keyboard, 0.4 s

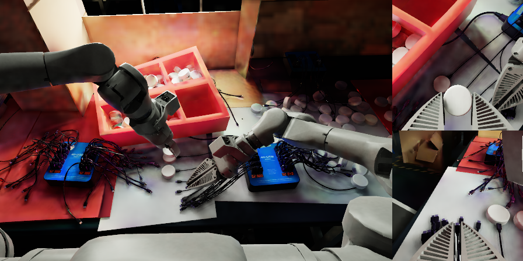R -30 756 415, -76 61 -24, -31 0 95, 8. L -96 661 491, 17 96 24, 77 2 -64, 47. Camera 801, -2 76 65, 100 2 0

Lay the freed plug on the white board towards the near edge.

R> d10 f1 s10 q1 l1 x8 L> d11 r24 w40 i2 q5 l1 x11
